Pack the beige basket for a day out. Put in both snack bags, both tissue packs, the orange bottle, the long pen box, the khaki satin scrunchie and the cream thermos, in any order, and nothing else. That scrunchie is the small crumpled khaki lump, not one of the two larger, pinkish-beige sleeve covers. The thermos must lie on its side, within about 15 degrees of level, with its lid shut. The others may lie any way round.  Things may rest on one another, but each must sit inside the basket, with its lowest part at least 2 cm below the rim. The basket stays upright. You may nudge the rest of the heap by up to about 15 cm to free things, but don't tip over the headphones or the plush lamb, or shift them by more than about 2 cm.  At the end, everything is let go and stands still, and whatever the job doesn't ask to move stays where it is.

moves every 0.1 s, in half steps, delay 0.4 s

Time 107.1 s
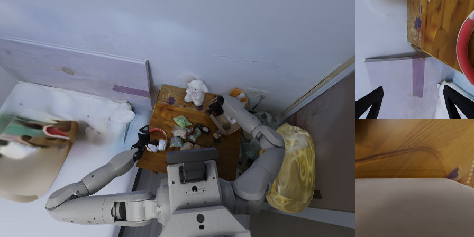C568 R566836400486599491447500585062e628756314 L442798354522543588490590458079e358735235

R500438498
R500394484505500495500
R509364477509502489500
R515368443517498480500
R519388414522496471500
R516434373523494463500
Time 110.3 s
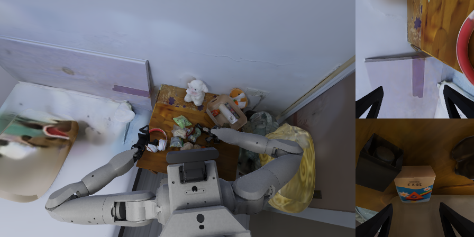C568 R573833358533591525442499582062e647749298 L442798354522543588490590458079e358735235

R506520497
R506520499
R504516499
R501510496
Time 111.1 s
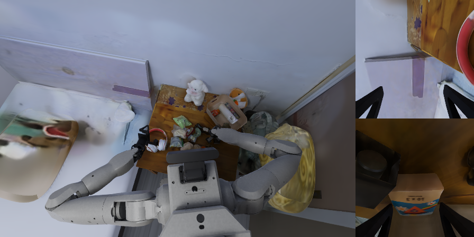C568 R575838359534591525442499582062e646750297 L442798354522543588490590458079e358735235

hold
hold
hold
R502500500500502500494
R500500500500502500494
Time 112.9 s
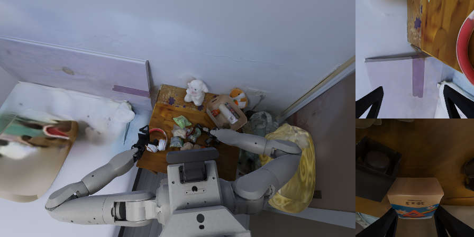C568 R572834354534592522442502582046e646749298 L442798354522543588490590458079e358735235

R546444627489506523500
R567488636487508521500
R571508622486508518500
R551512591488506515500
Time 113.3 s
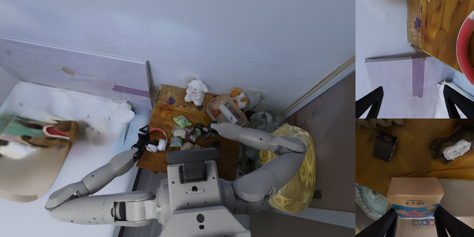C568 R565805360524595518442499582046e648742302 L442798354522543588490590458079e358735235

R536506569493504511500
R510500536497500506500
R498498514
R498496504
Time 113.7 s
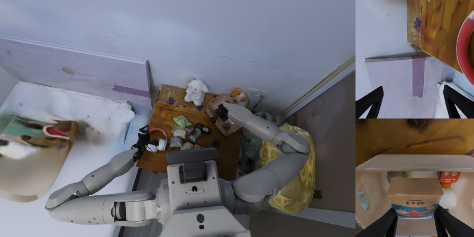C568 R577805381513599508447500585046e649738303 L442798354522543588490590458079e358735235

R498496504
R499496504
R500496502
hold
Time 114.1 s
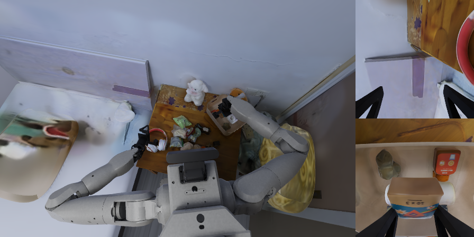C568 R580806387510599505448501585046e647739305 L442798354522543588490590458079e358735235

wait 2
R500526500
R500552498
R499574496
R501586490
R501570492
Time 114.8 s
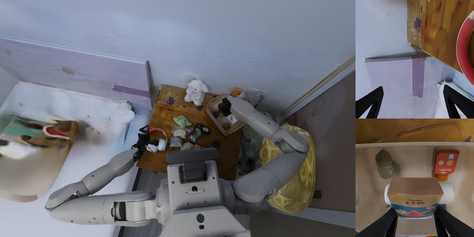C568 R580806388510599506448500585046e647739305 L442798354522543588490590458079e358735235

R501558496
R500548500
R502546500
R501532496
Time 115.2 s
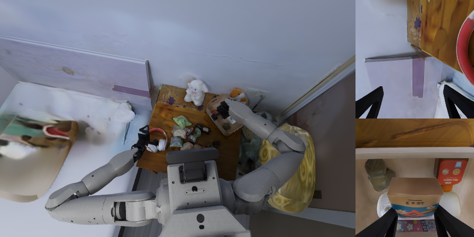C568 R580818388510599506447500585046e645742305 L442798354522543588490590458079e358735235

R501528494
R500526498
R502526498
R502522498
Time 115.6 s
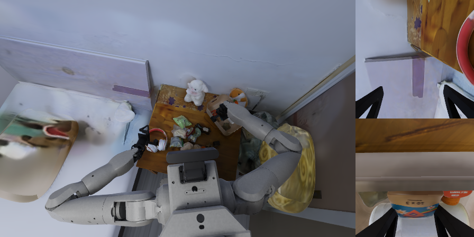C568 R580827388510599506447500585046e643746305 L442798354522543588490590458079e358735235

R501520496
R502520498
R500520498
R501520496
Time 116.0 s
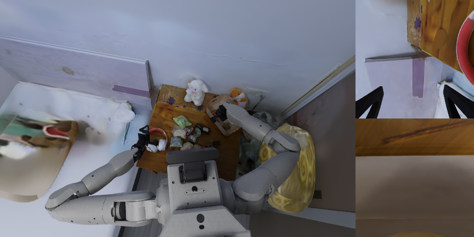C568 R580830388509599506447500585046e642747305 L442798354522543588490590458079e358735235

R501514496
R502510496
R502506498
R502504498
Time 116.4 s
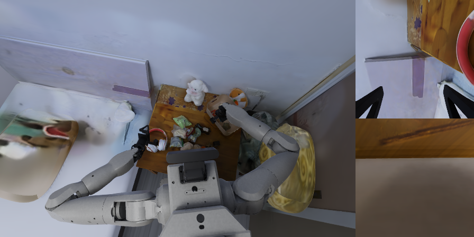C568 R580833388509599506447500585046e642748305 L442798354522543588490590458079e358735235

R502504498
R502504498
R502504498
hold
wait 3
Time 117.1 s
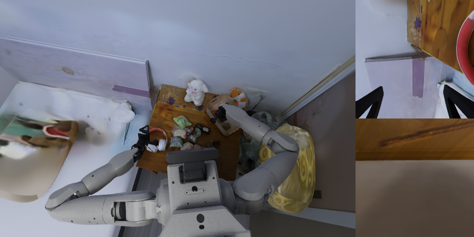C568 R580834388510599506447500585046e642749305 L442798354522543588490590458079e358735235

R500500500500500500514
R500500500500500500513
R500500500500500500509
hold
hold
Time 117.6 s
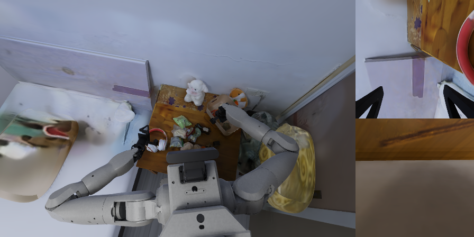C568 R580834388510599506447500585048e642749305 L442798354522543588490590458079e358735235

hold
R498468500
R498438500
R487394492500496502500
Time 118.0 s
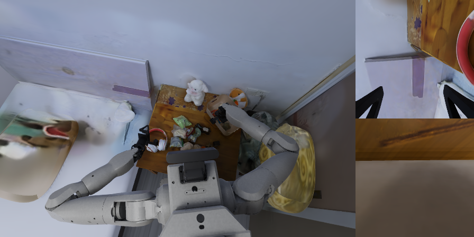C568 R580834388510599506447500585058e642748305 L442798354522543588490590458079e358735235

R482362496502492502500
R451374472502478502500
R418404445500464502500
R393462420498454504500
R378508410495450505500
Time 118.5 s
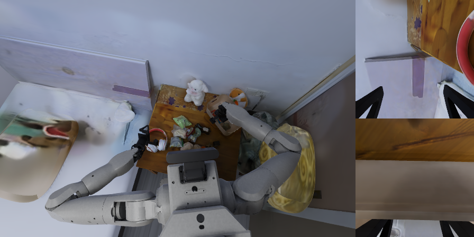C568 R578823385509599504445502583058e643746305 L442798354522543588490590458079e358735235

R378534410494450503500
R380540412494452503500
R380542414496452503500
R378540412493450505500
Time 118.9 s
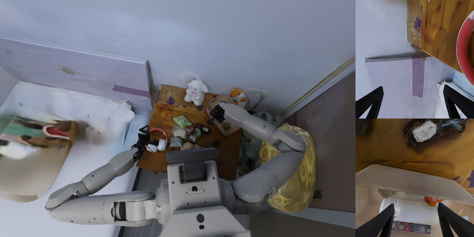C568 R560808373506600505424501565058e644742307 L442798354522543588490590458079e358735235

R384540415493452505500
R387536419495456505500
R413526438498466504500
R435518453498476502500
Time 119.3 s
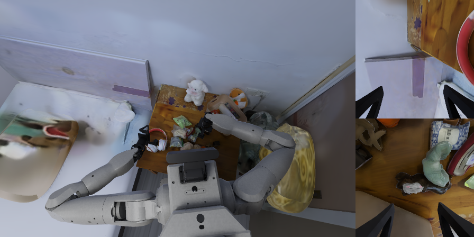C568 R538817356503600503407502536058e635750312 L442798354522543588490590458079e358735235

R467506478500488502500e480500518
R490500497e495490511
R503496506
R503490510
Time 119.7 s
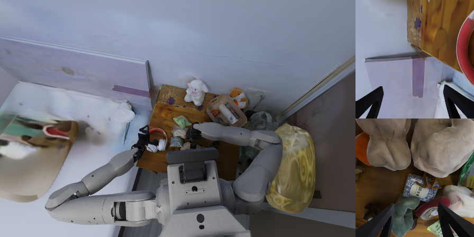C568 R520823343500600500401500511058e625757316 L442798354522543588490590458079e358735235

R501494504
R502496502
hold
hold
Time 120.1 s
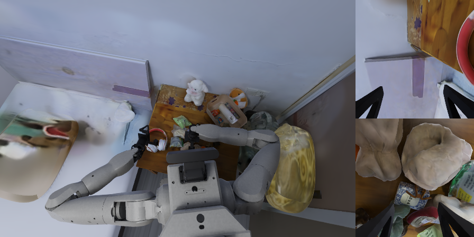C568 R518824342500600500400500509058e623757317 L442798354522543588490590458079e358735235

hold
hold
R503524504498496500532
R507550507498490500532
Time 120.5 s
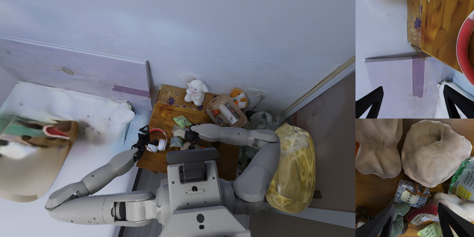C568 R518824342500600501400500509058e623757317 L442798354522543588490590458079e358735235

R507562505500492498520
R504558501
R499548494
R495532493
R498526498502504500500
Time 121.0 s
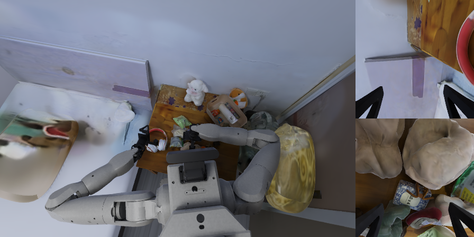C568 R520830344501600501400501506088e623758317 L442798354522543588490590458079e358735235

R498524502504508501500
R498524502504508499500
R498520498502506498500
R498512502508516499500
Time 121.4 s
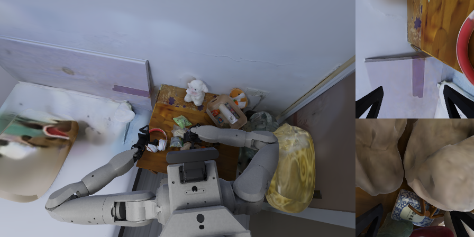C568 R520836344501600501400501506088e623760315 L442798354522543588490590458079e358735235

R501506506514526498500
R501506504514526498500
R500502500512522498500
R498502500510518497500
